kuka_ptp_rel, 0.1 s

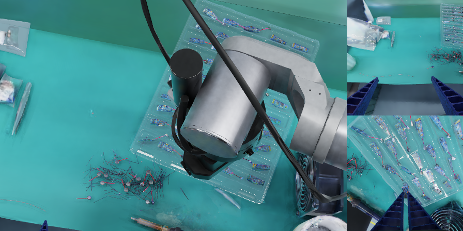R joints -63 -31 66 -86 -62 85 -61, 338 -81 41, 0 0 -100, 61 -79 0, 9. L joints 50 17 -11 -141 11 29 94, 235 227 98, 79 -10 -61, -14 -99 -1, 103. Camera 159 -9 881, 29 1 -96, 2 -100 0

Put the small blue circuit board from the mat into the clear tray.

R: PTP_REL {A1 -0.31, A2 -0.87, A3 0.43, A4 0.03, A5 -0.28, A6 -0.76, A7 -4.47}
R: GRIP(1.0)
